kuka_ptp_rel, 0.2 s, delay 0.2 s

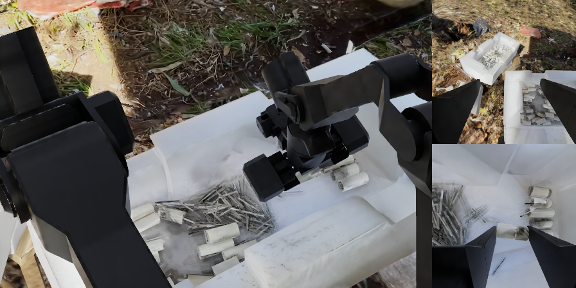R joints -10 113 63 -22 12 -8, 384 -256 59, 26 -26 -93, -9 -97 24, 39. L joints 0 69 75 -45 0 -1, 350 154 364, 77 1 -64, 2 -100 1, 86. Camera -127 209 850, 59 -35 -73, -51 -86 0

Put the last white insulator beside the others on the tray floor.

R: PTP_REL {A1 -3.53, A2 -0.73, A3 -1.40, A4 0.56, A5 0.83, A6 -4.70}
R: GRIP(28.4)
